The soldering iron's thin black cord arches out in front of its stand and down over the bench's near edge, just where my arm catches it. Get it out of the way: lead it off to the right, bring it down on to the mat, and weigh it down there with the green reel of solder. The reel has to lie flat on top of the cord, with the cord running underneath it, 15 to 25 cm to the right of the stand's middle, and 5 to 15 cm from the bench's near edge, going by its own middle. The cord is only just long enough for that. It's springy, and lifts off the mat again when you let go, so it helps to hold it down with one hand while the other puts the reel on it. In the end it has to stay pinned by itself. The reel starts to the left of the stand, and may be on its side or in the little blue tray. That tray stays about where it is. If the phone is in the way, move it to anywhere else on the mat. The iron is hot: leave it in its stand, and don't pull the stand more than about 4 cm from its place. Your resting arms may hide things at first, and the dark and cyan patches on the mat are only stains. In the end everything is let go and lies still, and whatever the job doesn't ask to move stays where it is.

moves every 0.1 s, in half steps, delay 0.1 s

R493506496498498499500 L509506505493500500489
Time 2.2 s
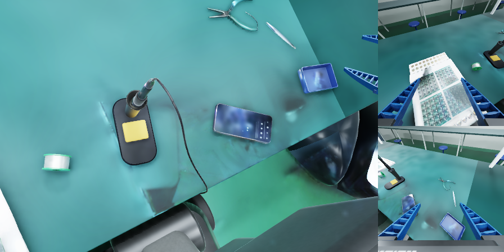C570 R633629326435558549560500580101e654586231 L423630234497557582600502503101e478606147

R487514490499496497500 L517512510487500499489
R483518486499494497500 L524514514484502500493e481464473
R481520485499494497500e506484490 L524516514483502502500e477456468
R480518486498494496500e509478489 L528520511481504501500
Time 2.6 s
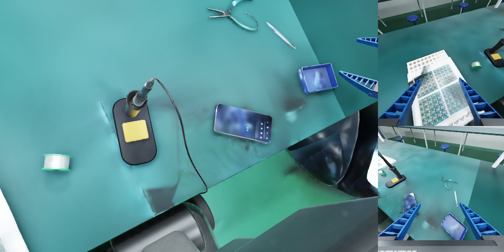C570 R631631325435559547558499582101e654586231 L426632236496564577600502503091e476603145

R489516487495496497500 L518512508490504501500
R490512490498498499500 L516510509490502501500
R486516488499496497500 L519512511487500499500e472470489
R483520486498494496500e504490493 L528512516484504500500e460464489
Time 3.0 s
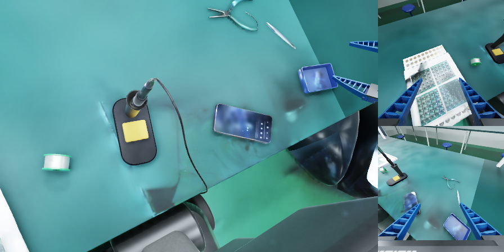C570 R628634323434561545556499583101e655584229 L429635238496571570600502503091e473599143

R482518487498494496500e505488496 L526518510481504501500
R483518486498494496500 L525516512483502502500
R488512489 L516508512490502501500
R488512489498498499500 L518508513491504500500e467476502
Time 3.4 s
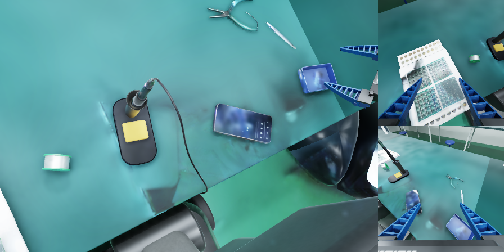C570 R625638320434563542553499585101e655583228 L434638241497579561600503502091e464594143

R486516488499496497500 L521512512487502499500e453468505
R483518486498494496500 L525516512483504502500
R483518486498494496500 L524516514483504502500
R482518487499494497500 L525514517484502500500
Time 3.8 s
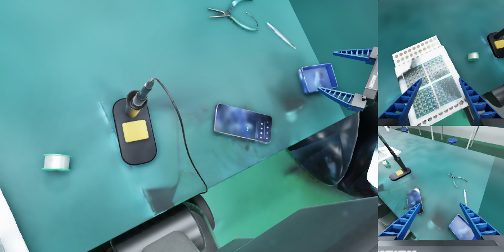C570 R622640318434564539550499586101e655584227 L437641242497584554600503501091e457590145

R489512491 L516506512491502500500e458464513
R487512490498498499500 L516506512492504502500e454456513
R484514488499496497500 L522516506486502501500
R481518485498494496500 L527516513484504500500
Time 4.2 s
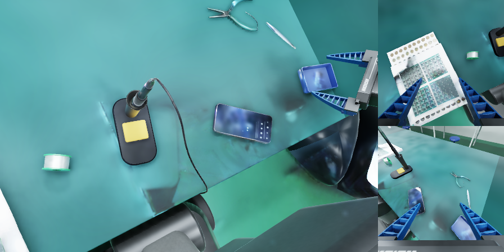C570 R619643316434566537548498588101e654584227 L441643245497589545600503501091e447584151

R483518486498494496500 L523512516484504500500e439464550
R483518486497494498500 L522512515483502502500e436452556
R489512491 L512510507489502503500
R488512493499496497500 L513510510490504501500
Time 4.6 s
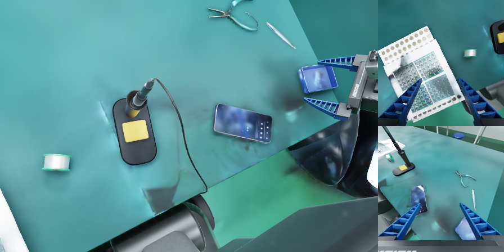C570 R617646314434567534545499589101e654584226 L445645247498593537600503500091e437579159

R483514490 L517512510487502499500e459470555
R480516486499496497500 L521512516484502500500e456466569
R481518485499494497500 L518514513483502502500
R483518486499494497500 L522514515484502500500
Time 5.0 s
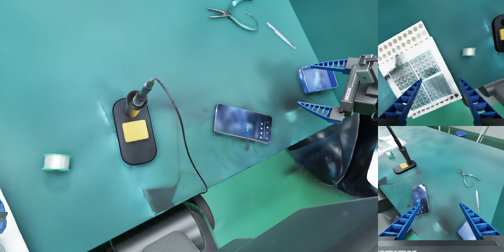C570 R613649312435569532542498591101e653585226 L449648249498597525600503499091e430575171

R489512491 L515508513491502500500e483490546
R487510490498496499500 L515508513491502500500e482484547
R484514488498496499500 L514512508486500501500
R479516488498494496500 L522512515484500500500
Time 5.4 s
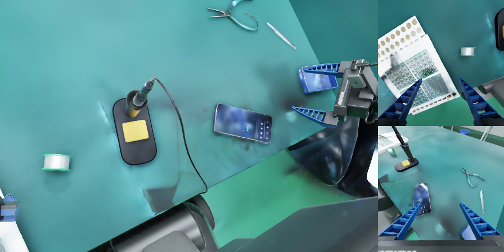C570 R611652309435570529539498592101e653585226 L452651251498599517600503498091e428577182

R481516489498494496500 L525512517486502501500
R481516489499494497500 L525514517486502501500e494498570
R488510493 L515508511491502500500e491478548
R486510492500496500500 L510506510490502501500
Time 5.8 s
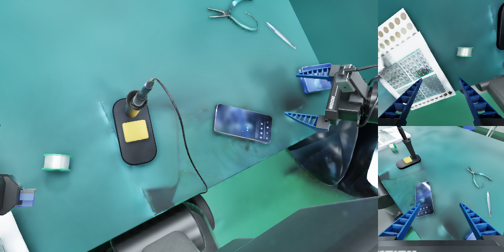C570 R608655308435572527537498593101e653586226 L457653253498600508600502498091e427580193

R483514490499496497500 L515512511486500501500
R480518486499494497500 L525514517484502500500
R480516486498494499500 L522512515484502500500
R480516486498494499500 L522512515484500500500
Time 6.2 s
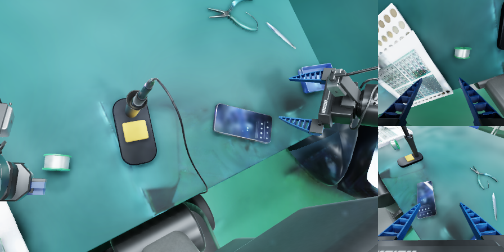C570 R605658305436573524534498594101e653586226 L460655255498600498600502497091e427578204

R486510492 L513508510490500501500
R486510492499498497500 L513508510490502501500
R484514491499496497500 L517512510486500501500e513486554
R480516486499494497500 L522514515484500500500
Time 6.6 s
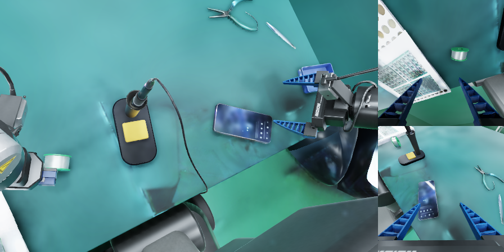C570 R602661303436574522531499595101e652587226 L464658257498599487600502497091e430576216

R482516487499494497500 L519514515486502501500
R479516488498494499500 L520514514484502500500
R486510492 L513508510490502501500e516480544
R486510492499496497500 L513506510490500501500
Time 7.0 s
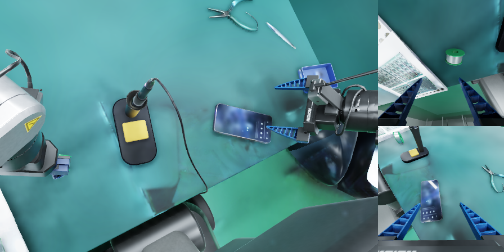C570 R599664301437575519528499596101e652588226 L468660260498598478600501496091e434576227

R484512491 L513510510486500501500
R481514489498496499500 L519512511486502501500
R483512490498496499500 L519512511487500502500e531490547
R484512491499496497500 L515510511488500500500e530486545
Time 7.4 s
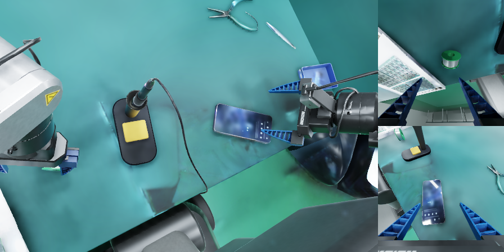C570 R597666299438576517526499597101e652589227 L471662261498595470600501496091e438575234

R486510492499496497500 L510508510490502501500
R490508494 L508506507493500500500
R490506497500496500500 L510506506493500500500
R490506497 L508506507493500500500e525484533
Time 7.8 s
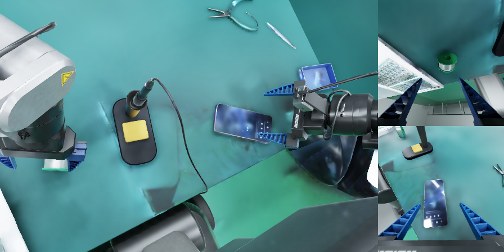C570 R594668298438577515523500597101e652589227 L474664263498593463600501496091e444574241

R491508495499496497500 L510506506491502500500e529478535
R492508493 L502504508494502503500
R491504495 L508506507495500501500
R493504496 L507504504495500501500
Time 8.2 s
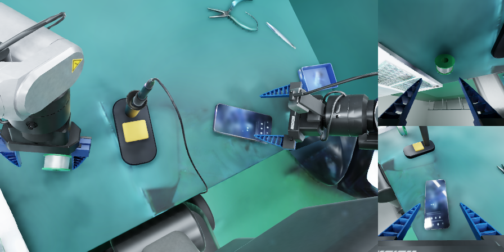C570 R593669297439578514522500598101e651590228 L475665264498591459600500495091e448572246

R493506496500498500500 L505504503495500501500e524482523
R492506498 L505504503e523476525
R492504498 L499502506496500502500
R495504497500498500500 L502502504
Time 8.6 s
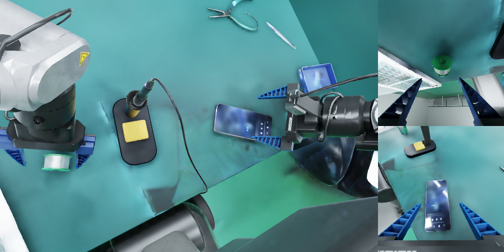C570 R592670296439578513521500598101e651590228 L477666265498590456600500495091e452570249

R493504496 L505504503496500500500
R493504496 L505504503494502499500e526490519
R495504497498498499500 L506504501e528488520
R494502499e502496508 L499502506498500503500
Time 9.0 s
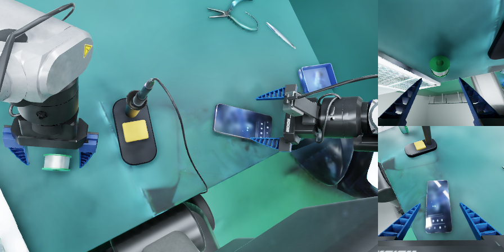C570 R591671295439578513520500598101e651591228 L478667265498588453600499495091e455571252

R496504500 L500502504
R495504497 L503502502496500500500
R495504497 L506504501495500501500
R495504497501498498500 L506504501
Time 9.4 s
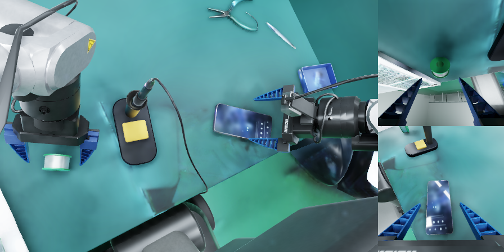C570 R591672295439579512519500598101e651591229 L479667267497587451600500495091e458570254

R497502498
Le506494506
Le506494506
hold
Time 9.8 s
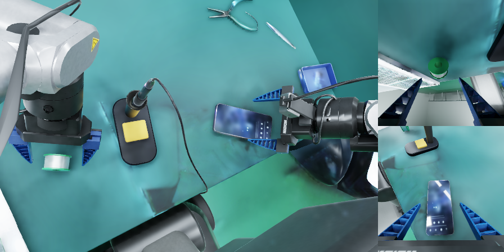C570 R590672295440579512519500598101e651591229 L479667266497587450600501495091e460571254

hold
hold
hold
hold
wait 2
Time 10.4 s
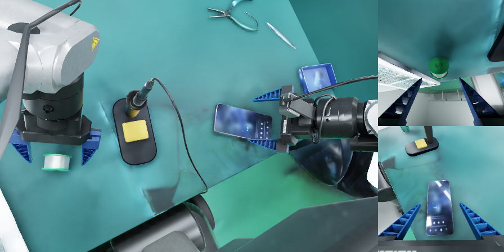C570 R590672295440579512519500598101e651591229 L479667266497587450600501495091e460570255

R497506501
R496514500
R497516498
R497514498
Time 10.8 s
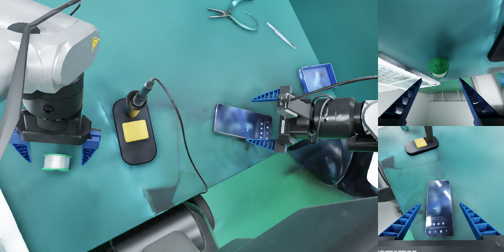C570 R590674295440579512518500598101e651592229 L479667266497587450600501495091e460570255

R496514500
R496512500
R498510499
R498510499
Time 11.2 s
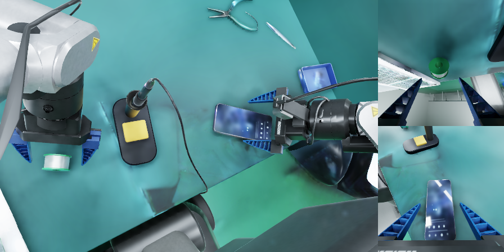C570 R589676295440579512518500598101e650593229 L479667266497587450600501495091e460570255

R498510499
R500510500
R500510500
R500510500
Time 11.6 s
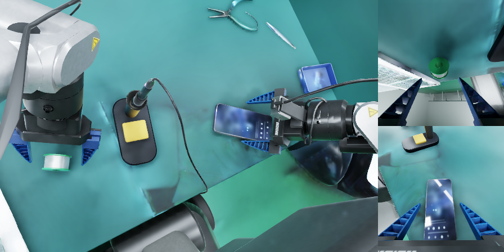C570 R589678294440579512518500598101e649594230 L479667266497587450600501495091e460570255

R500512500
R500512500
R500510500
R500510500
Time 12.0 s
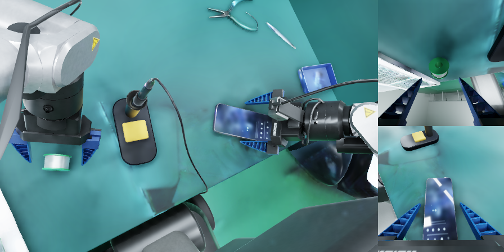C570 R589680295440579512518500598101e649595230 L479667266497587450600501495091e460570255

R501508498
R499504497
R500502500
hold
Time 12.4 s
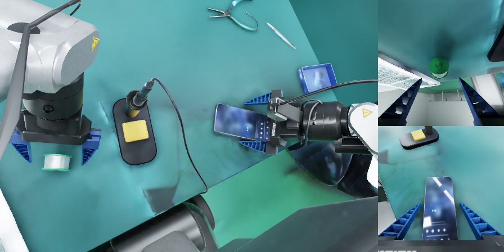C570 R589681295440579512518499598101e648596230 L479667266497587450600501495091e460570255

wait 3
R501502498499500502460
R501500498499500502460
R500500500500500500460
R499500502500500500460
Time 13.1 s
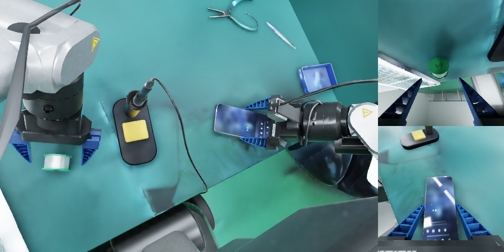C570 R589681294439579511519500598078e648596230 L479667266497587450600501495091e460570255

R499500502500500500460
R499500502500500500460
R504492509
R509484517
